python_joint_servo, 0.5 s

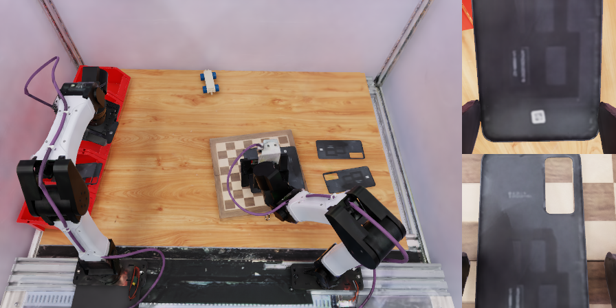R joints 41 87 28 27 28 17, 319 -122 52, 87 14 -47, 16 -99 0, 92. L joints 3 102 92 -63 -20 -72, 386 351 157, 26 36 -90, 95 -24 18, 76. Camera -157 -26 992, 49 0 -87, 2 -100 1
right.servo_j([0.722, 1.522, 0.485, 0.476, 0.487, 0.304])
right.gripper.move(0.092)
left.servo_j([0.050, 1.772, 1.599, -1.100, -0.355, -1.263])
left.gripper.move(0.076)

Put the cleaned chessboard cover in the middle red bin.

left.servo_j([0.144, 1.851, 1.715, -1.157, -0.320, -1.281])
left.gripper.move(0.062)
